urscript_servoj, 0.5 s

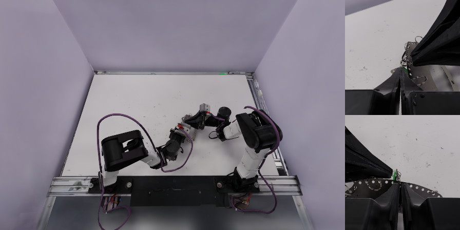R joints 13 108 30 72 -68 -6, 301 -71 100, 14 99 -4, 99 -14 2, 2. L joints -68 113 38 73 -50 8, 280 -35 101, 95 -31 -3, -31 -94 -17, 2. Camera -110 11 854, 52 -1 -86, -1 -100 0
servoj([0.2331, 1.8838, 0.5268, 1.2597, -1.1927, -0.1075]) # right
rq_move(249) # right
servoj([-1.1897, 1.9756, 0.6552, 1.2808, -0.8759, 0.1315]) # left
rq_move(249) # left

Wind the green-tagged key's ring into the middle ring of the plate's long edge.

servoj([0.2580, 1.8777, 0.4953, 1.2531, -1.1567, -0.1072]) # right
rq_move(255) # right
servoj([-1.1874, 1.9779, 0.6512, 1.2831, -0.8651, 0.1317]) # left
rq_move(255) # left
